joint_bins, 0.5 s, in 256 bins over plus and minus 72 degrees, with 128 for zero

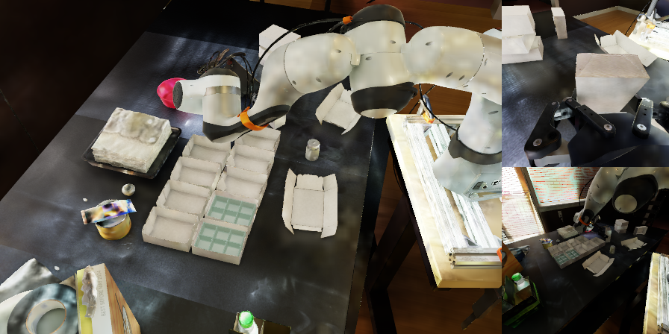R joints 15 70 -39 -72 -5 89 -47, 504 -263 64, -74 -45 -50, -53 85 2, 84. Camera 580 717 916, -1 -65 -76, -100 1 0

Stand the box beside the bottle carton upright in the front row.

128 128 128 128 128 128 128 126
